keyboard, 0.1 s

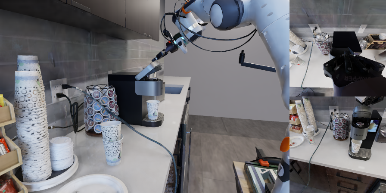R 58 24 1167, -78 59 21, 25 -1 97, 0. Camera 438, 0 21 98, 100 0 0

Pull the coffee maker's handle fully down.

> d8 f12 s2
